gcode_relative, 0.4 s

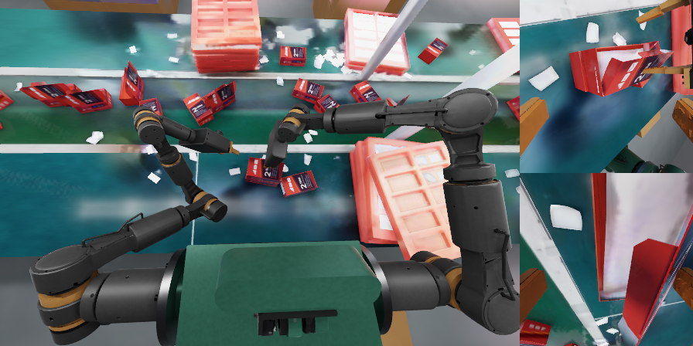R 401 -24 149, -5 23 -97, -98 18 10, 72. L 392 123 219, 1 -64 -77, -27 -74 61, 72. Camera 108 45 857, 30 -5 -95, -2 -100 5

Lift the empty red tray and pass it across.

T1 G91 G1 X12.7 Y-2.7 Z-12.0 A0.0 B0.0 C0.0 S72.0
